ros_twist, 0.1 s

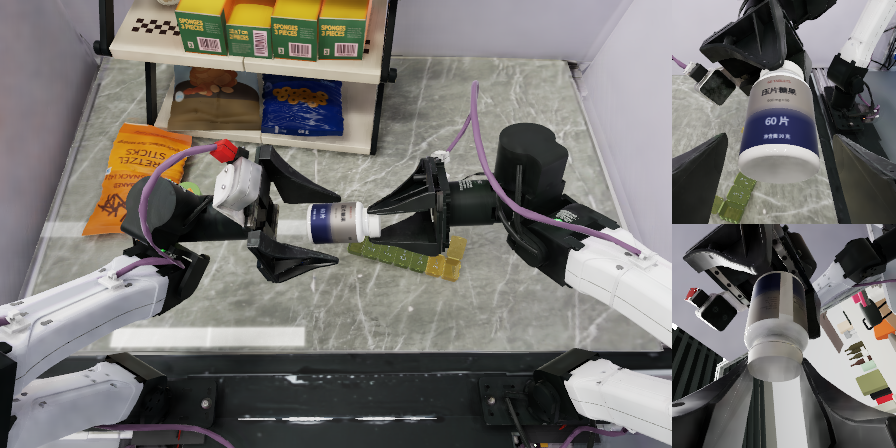R 189 -30 284, 5 98 -18, -53 -13 -84, 38. L 191 31 270, -3 -99 16, -100 3 2, 85. Camera -52 32 755, 45 -2 -89, -1 -100 2

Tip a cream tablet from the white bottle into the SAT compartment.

right_twist: {linear: {x: 0.000, y: 0.000, z: 0.000}, angular: {x: 0.00, y: 0.00, z: 0.00}}
right_gripper: {position: 0.000}
left_twist: {linear: {x: 0.002, y: -0.003, z: -0.004}, angular: {x: 0.00, y: 0.00, z: 0.00}}
left_gripper: {position: 0.085}
